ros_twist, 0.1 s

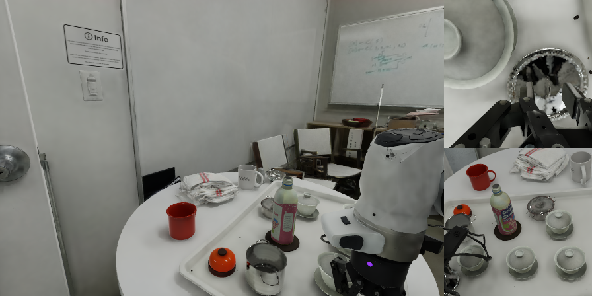R 411 223 39, 0 0 -100, -97 26 0, 33. Camera 425 611 435, 61 -75 -26, -77 -64 2

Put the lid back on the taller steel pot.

twist: {linear: {x: 0.000, y: 0.000, z: 0.000}, angular: {x: 0.00, y: 0.00, z: 0.00}}
gripper: {position: 0.034}
